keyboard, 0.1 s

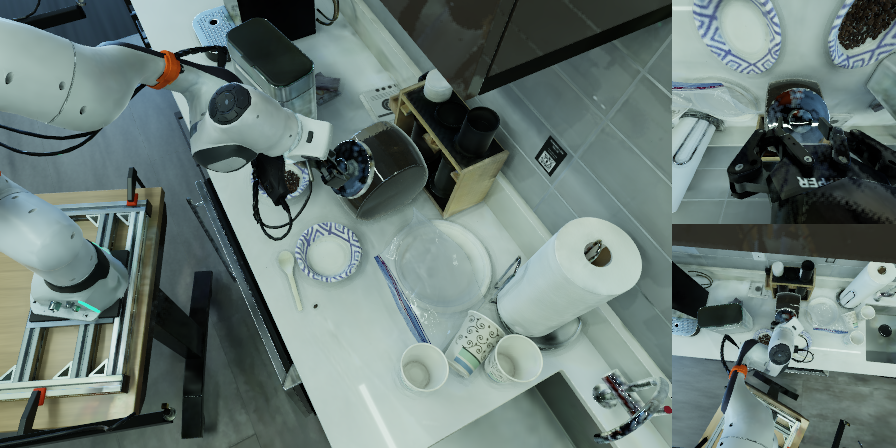R 5 809 559, 48 84 23, -43 0 90, 62. Camera 988, 0 89 46, 100 0 0

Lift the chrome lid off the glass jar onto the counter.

> d1 f1 w1 x1
